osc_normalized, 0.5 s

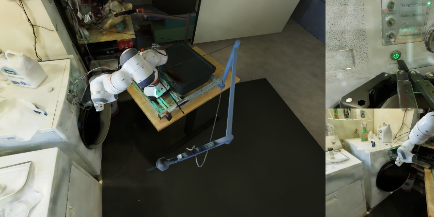R 564 -148 -104, 75 -56 -36, -60 -80 0, 0. Camera 497 911 965, -33 -50 -80, -83 56 0

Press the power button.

[0.063, -0.030, -0.012, 0.000, 0.000, 0.000, 1.00]
